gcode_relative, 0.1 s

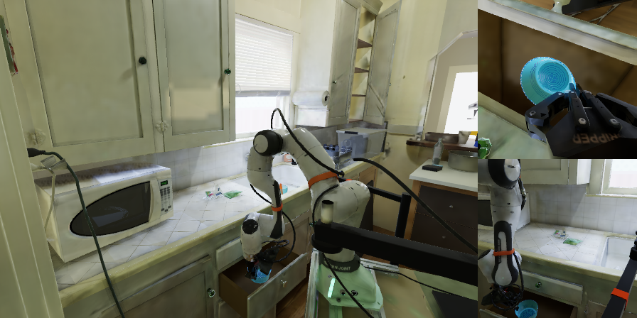R 339 -132 -254, 2 -30 -95, 14 95 -29, 4. Camera 48 813 581, 36 -90 -24, -93 -37 0

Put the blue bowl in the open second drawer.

G91 G1 X-0.5 Y-0.7 Z-8.0 A0.3 B0.1 C0.0 S0.0
